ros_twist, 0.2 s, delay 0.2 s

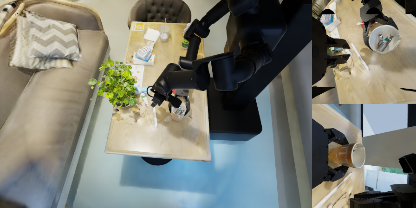R 307 344 54, 14 91 -38, 99 -16 0, 81. L 451 299 121, 20 -28 -94, 50 85 -15, 24. Camera 403 828 1114, 4 -46 -89, -100 -7 -1

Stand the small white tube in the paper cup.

right_twist: {linear: {x: 0.000, y: 0.000, z: 0.000}, angular: {x: 0.00, y: 0.00, z: 0.00}}
right_gripper: {position: 0.078}
left_twist: {linear: {x: 0.065, y: -0.036, z: -0.075}, angular: {x: -0.19, y: -0.44, z: -0.45}}
left_gripper: {position: 0.025}
